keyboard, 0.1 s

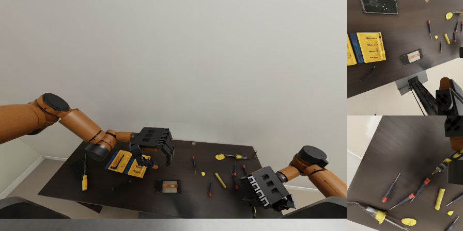R 389 732 171, -13 99 2, 96 13 -26, 0, tips -102 -86 136, -91 -103 133, -44 -74 93, -37 -90 43, -19 -109 35. L -55 546 274, 21 88 -43, 93 -4 37, 43, tips -95 76 147, -99 119 151, -75 137 150, -37 91 43, -19 109 35. Base. Camera 804, 0 66 75, 100 0 0

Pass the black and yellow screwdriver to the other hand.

R> a20 r8 w7 k2 e1 L> d5 r2 s4 i3 l3 x1
